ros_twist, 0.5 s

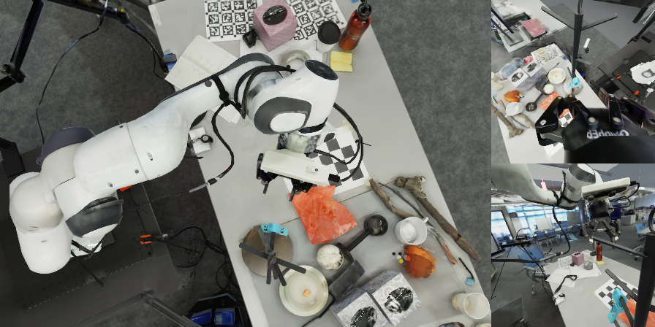R 575 -167 442, -40 -48 -78, -78 62 2, 59. Camera 470 -233 1465, 6 16 -99, 92 -38 -1

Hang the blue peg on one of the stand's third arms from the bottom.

twist: {linear: {x: -0.002, y: -0.001, z: -0.109}, angular: {x: -0.36, y: 0.27, z: 0.12}}
gripper: {position: 0.071}
